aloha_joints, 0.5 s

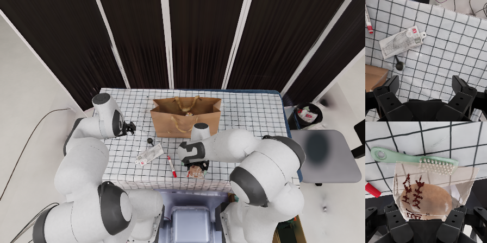R joints 84 2 -45 -156 26 136 -19, 222 -20 75, -40 4 -91, -17 -99 4, 66. L joints 4 -27 16 -154 9 128 133, 356 375 244, 1 0 -100, -25 97 0, 85. Camera -95 27 1182, 50 3 -86, 4 -100 -1
[0.066, -0.471, 0.282, -2.691, 0.158, 2.232, 2.320, 1.00, 1.461, 0.035, -0.787, -2.722, 0.453, 2.381, -0.332, 0.78]

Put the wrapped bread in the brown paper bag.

[0.066, -0.471, 0.282, -2.691, 0.158, 2.232, 2.320, 1.00, 1.436, -0.236, -0.761, -2.491, 0.138, 2.087, -0.015, 0.78]
